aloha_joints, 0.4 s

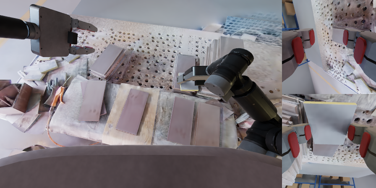R joints -68 96 -142 103 -7 -106 49, 514 -273 105, 42 -1 -91, 2 100 0, 89. L joints -56 57 80 -115 0 5 -44, 608 237 320, 67 -31 -67, -60 29 -74, 77. Torso joints 142. Base. Camera 79 -3 760, 47 1 -88, 0 -100 -1
[-0.983, 0.988, 1.401, -1.999, -0.006, 0.091, -0.763, 0.73, -1.190, 1.673, -2.470, 1.803, -0.122, -1.855, 0.852, 0.84, 0.142, 0.000, 0.000, 0.000]

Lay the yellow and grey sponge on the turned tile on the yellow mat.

[-0.983, 0.988, 1.401, -1.999, -0.006, 0.091, -0.763, 0.71, -1.170, 1.680, -2.467, 1.820, -0.114, -1.884, 0.843, 0.83, 0.142, 0.000, 0.000, 0.000]
